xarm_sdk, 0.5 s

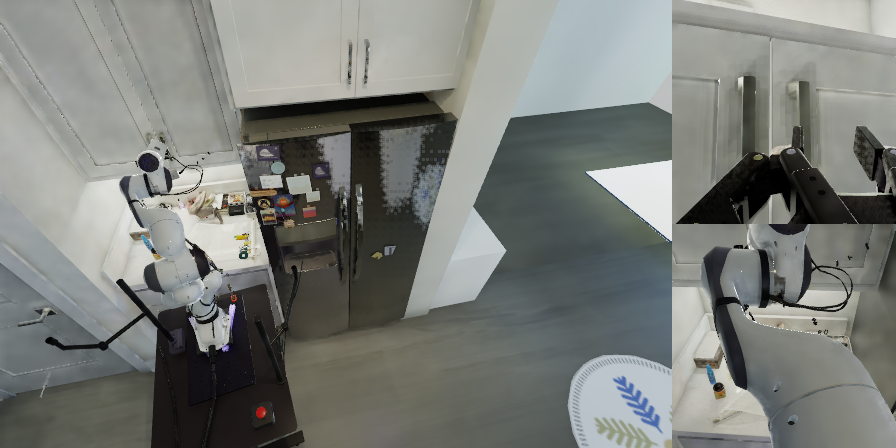R 515 37 649, 86 16 -48, -18 98 1, 40. Camera -940 -346 1503, 65 -24 -72, -34 -94 0
arm.set_servo_cartesian([515.0, 37.1, 649.0, 179.0, 61.6, -170.8])
arm.set_gripper_position(371)

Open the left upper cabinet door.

arm.set_servo_cartesian([529.2, 35.7, 676.6, 180.2, 65.1, -167.6])
arm.set_gripper_position(369)
